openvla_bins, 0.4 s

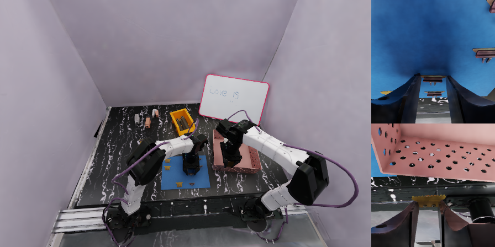R 212 203 743, 0 64 77, 100 -3 3, 25. L 30 269 832, 0 66 75, 100 -2 2, 33. Camera 826, 1 -64 -76

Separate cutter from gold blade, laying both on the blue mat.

129 129 128 126 130 127 0 128 128 128 128 129 128 0
